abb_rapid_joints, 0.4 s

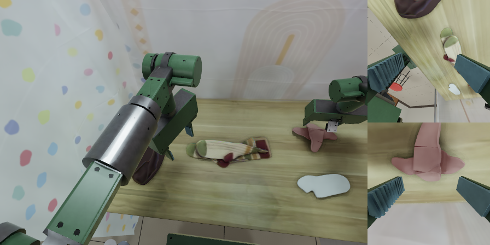R joints 33 102 -88 -72 4 -41 11, 599 -336 76, 16 -1 -99, 4 100 0, 86. L joints 128 -115 -91 -66 155 82 -69, 431 121 231, -16 -6 -99, 85 -51 -10, 86. Camera 221 16 817, 42 15 -89, 11 -99 -12
T_ROB_R: MoveAbsJ [32.9,102.1,-88.0,-72.0,4.2,-41.5,11.0], vmax, fine, tool0;
T_ROB_R: g_MoveTo 86.0;
T_ROB_L: MoveAbsJ [127.8,-115.3,-90.7,-66.3,154.5,82.1,-69.2], vmax, fine, tool0;
T_ROB_L: g_MoveTo 85.7;

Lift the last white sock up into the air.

T_ROB_R: MoveAbsJ [33.3,101.2,-86.6,-71.8,1.9,-42.3,12.5], vmax, fine, tool0;
T_ROB_L: g_MoveTo 85.6;
